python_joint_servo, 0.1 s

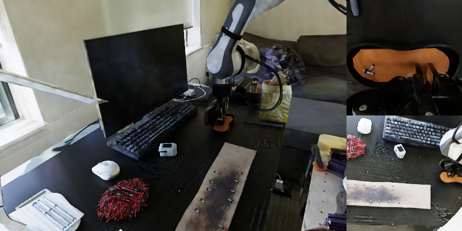R joints -24 28 0 -130 1 157 -31, 478 -215 39, -3 1 -100, -12 99 1, 14. Camera 158 611 497, 50 -75 -44, -84 -54 -5
arm.servo_j([-0.418, 0.491, -0.002, -2.264, 0.023, 2.742, -0.540])
arm.gripper.move(0.014)

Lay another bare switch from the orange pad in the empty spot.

arm.servo_j([-0.395, 0.528, -0.029, -2.226, -0.008, 2.733, -0.521])
